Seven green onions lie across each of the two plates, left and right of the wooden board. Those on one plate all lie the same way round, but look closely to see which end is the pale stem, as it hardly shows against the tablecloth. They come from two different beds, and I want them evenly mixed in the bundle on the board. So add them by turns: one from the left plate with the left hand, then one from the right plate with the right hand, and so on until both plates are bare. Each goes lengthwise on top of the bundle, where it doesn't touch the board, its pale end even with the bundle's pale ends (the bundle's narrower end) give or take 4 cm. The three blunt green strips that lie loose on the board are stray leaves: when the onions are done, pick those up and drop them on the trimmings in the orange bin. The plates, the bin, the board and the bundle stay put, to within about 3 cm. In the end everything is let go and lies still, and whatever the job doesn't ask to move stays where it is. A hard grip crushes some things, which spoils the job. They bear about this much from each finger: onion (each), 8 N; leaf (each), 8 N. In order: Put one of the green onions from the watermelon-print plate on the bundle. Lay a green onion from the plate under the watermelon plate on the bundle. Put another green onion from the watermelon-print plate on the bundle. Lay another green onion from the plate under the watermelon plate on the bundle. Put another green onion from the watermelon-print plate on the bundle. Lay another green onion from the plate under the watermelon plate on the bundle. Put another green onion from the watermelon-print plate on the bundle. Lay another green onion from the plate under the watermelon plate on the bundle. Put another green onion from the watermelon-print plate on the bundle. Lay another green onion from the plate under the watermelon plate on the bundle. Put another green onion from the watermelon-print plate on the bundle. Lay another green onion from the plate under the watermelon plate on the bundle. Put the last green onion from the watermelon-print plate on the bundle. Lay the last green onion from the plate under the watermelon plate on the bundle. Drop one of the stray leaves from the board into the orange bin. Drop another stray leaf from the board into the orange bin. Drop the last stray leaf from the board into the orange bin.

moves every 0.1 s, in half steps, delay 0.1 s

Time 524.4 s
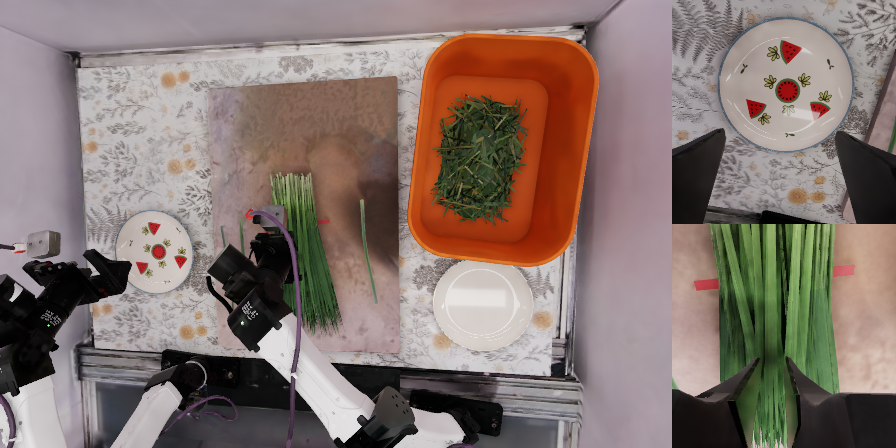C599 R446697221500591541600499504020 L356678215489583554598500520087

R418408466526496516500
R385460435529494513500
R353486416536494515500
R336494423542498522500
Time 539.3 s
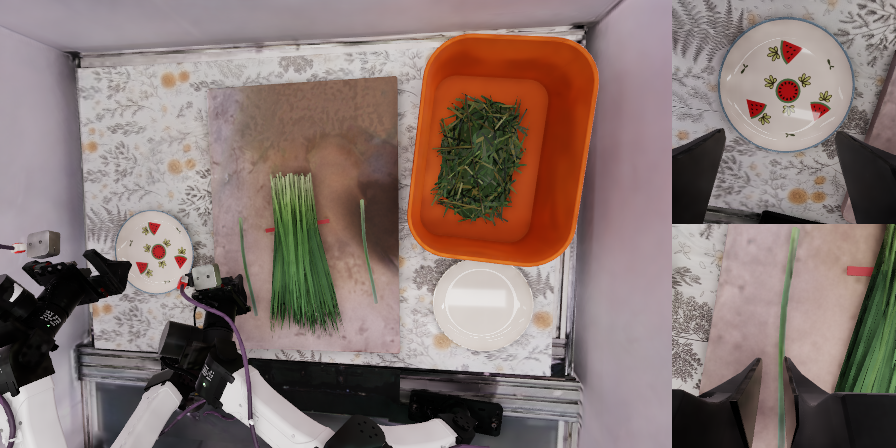C599 R414703207484570570598503519019 L355678216489583554598500520087

R512544501501506492500
R514534501501506492500
R514524499501506492500
R516518498501506492500
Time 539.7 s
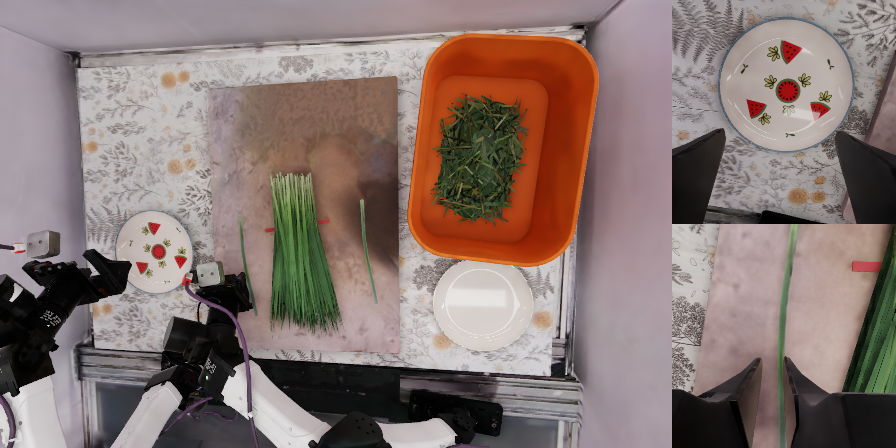C599 R414706207486570570598502518019 L355678216489583554598500520087

R514514499503506494500
R514512499503504494500
R514510501503504494500
R514512499501504494500
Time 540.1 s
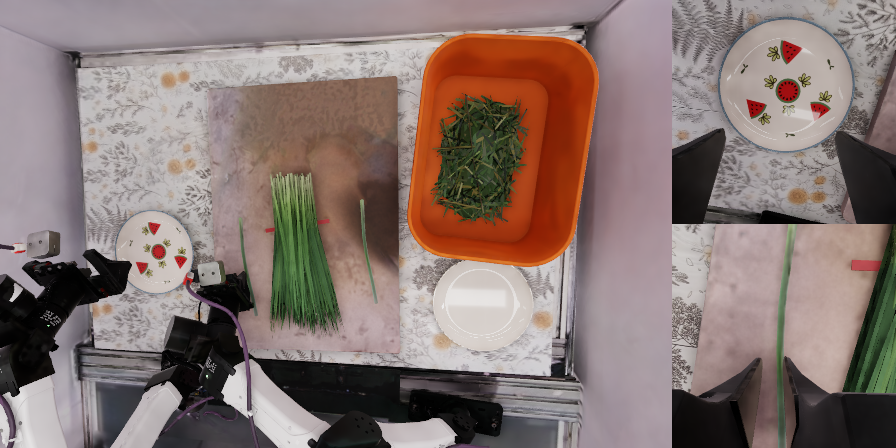C599 R415707208487570570599501517019 L355678216489583554598500520087

R510510497
R508508495
R506508495
R503508494
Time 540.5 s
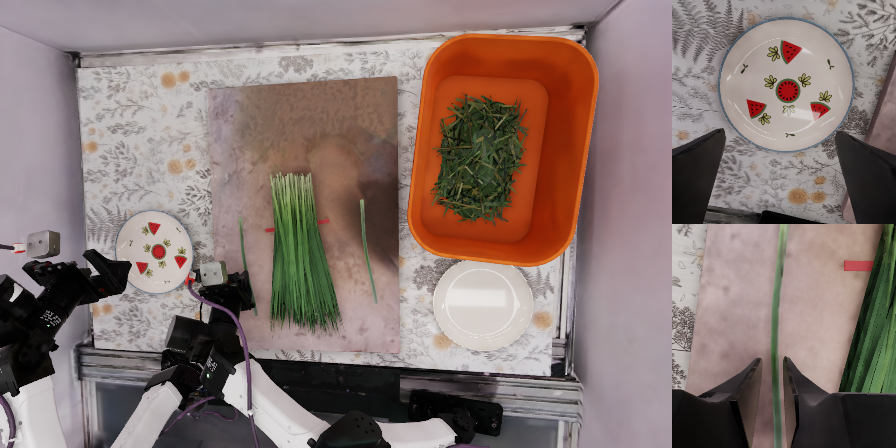C599 R416708208489569571599500515019 L355678216489583554598500520087

R502504496
R502502496
hold
hold
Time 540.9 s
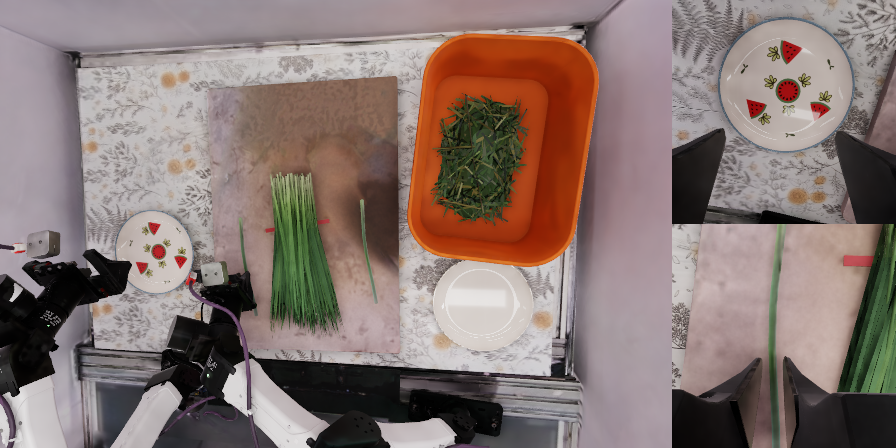C599 R416708207490570571599499515019 L355678216489583554598500520087

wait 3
R498502500
R500508500500500500500
R500512500500500498500
R500516500
R500520500498500496500
R500520500
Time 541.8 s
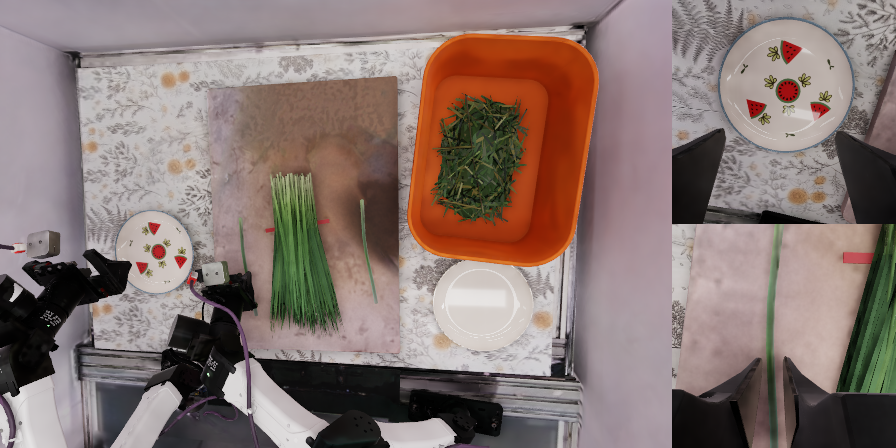C599 R416710207491570570599498515019 L355678216489583554598500520087

R500518500
R498514500500500498500
R498514500
R500518500498500498500
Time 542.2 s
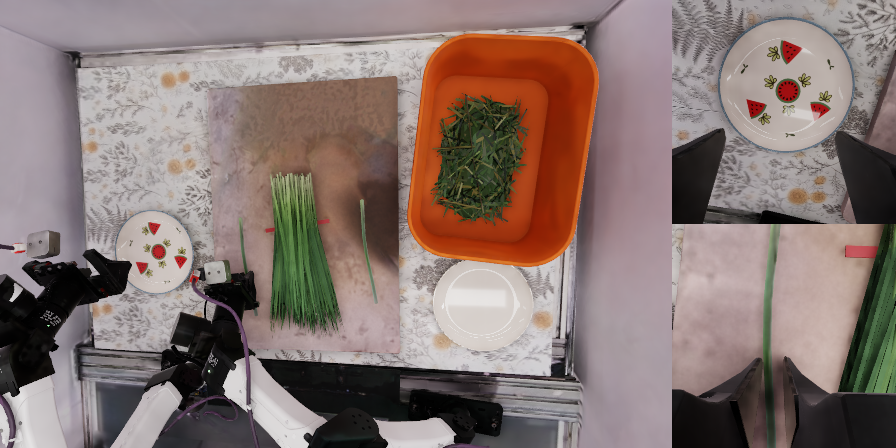C599 R417712207492571570599496515019 L355678216489583554598500520087

R500524500
R502528500498500496500
R502532500
R500500500500500500500
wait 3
R500502500500500500486
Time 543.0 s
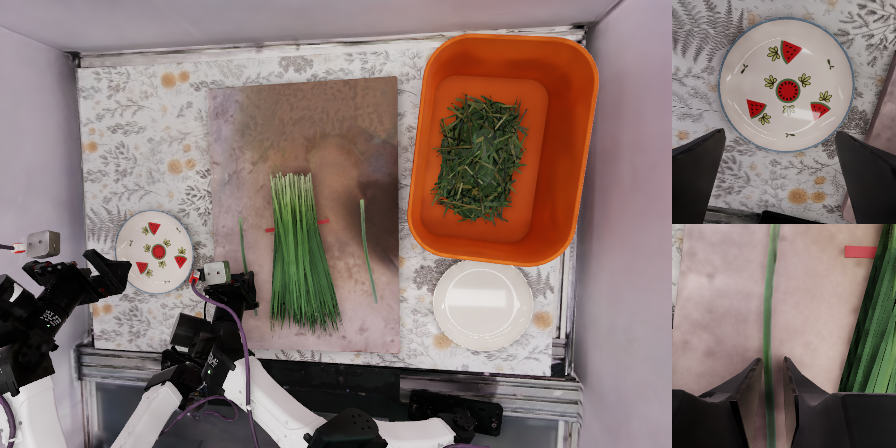C599 R417712207492571570599496515019 L355678216489583554598500520087

R500502500500500500486
R500502500500500500491
hold
hold
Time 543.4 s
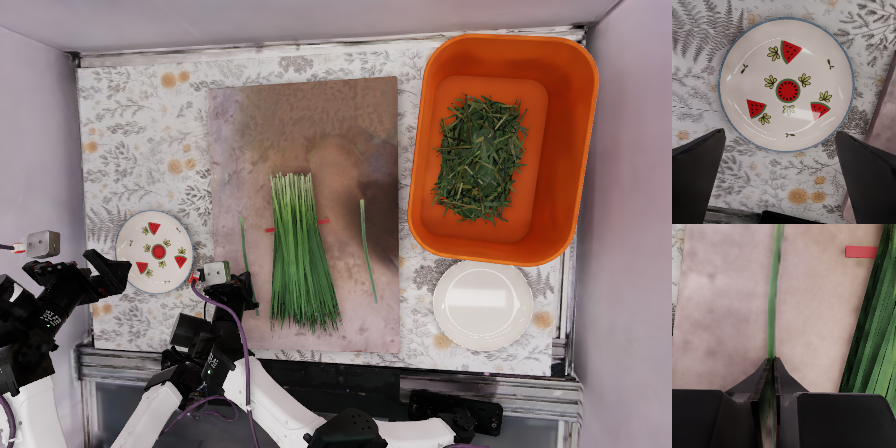C599 R417712207492570570599496515003 L355678216489583554598500520087

hold
R498484502500500502500
R498466502503500506500
R503430506503500506500
R507394507503500508500
R539352524503500508500
R564312542505500510500
R592288555505498512500
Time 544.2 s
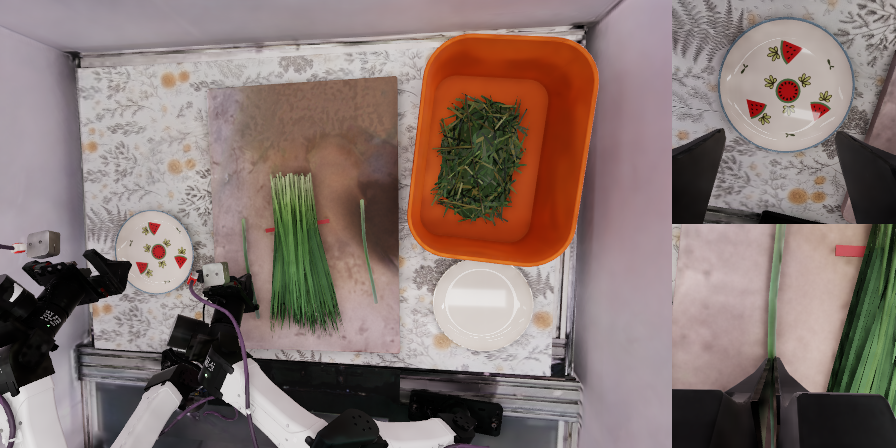C599 R420705207493572569599494516003 L355678216489583554598500520087

R615284571505500512500
R634316575503498508500
R643352568
R649388564498492498500
